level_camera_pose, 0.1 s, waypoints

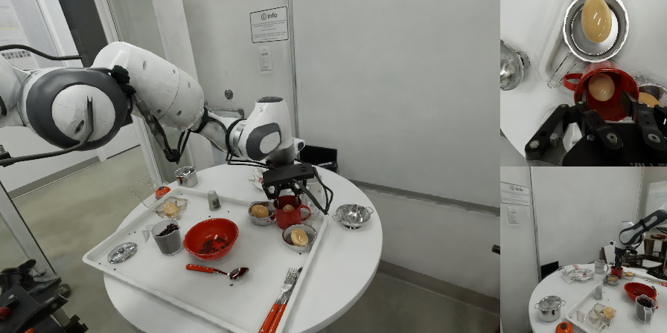R 54 501 724, 8 99 7, -100 8 -3, 50. Camera 583, -6 44 90, 99 13 0
R514625431508599507400508497050

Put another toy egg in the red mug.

R513615431508599507400508497049
